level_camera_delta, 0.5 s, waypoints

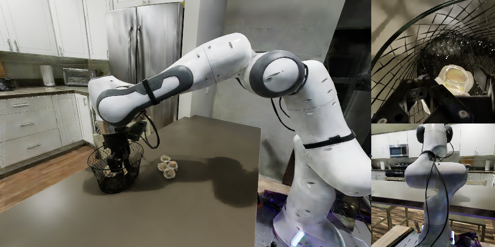R -212 383 492, 14 99 1, 3 1 -100, 62. Camera 408, 2 34 94, 100 -7 0

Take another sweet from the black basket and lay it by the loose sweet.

R493499500499502500499
